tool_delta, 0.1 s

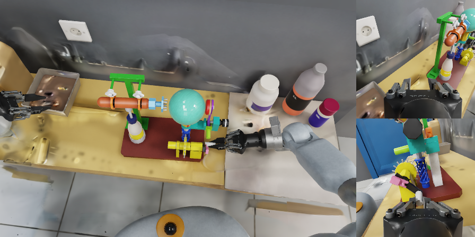R 122 952 387, -96 29 0, 8 25 96, 16. L -408 737 438, 69 57 45, 55 0 -84, 40. Camera 991, 0 89 46, 100 0 0

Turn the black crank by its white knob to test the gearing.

R486483502501499501484 L500500500500500500499
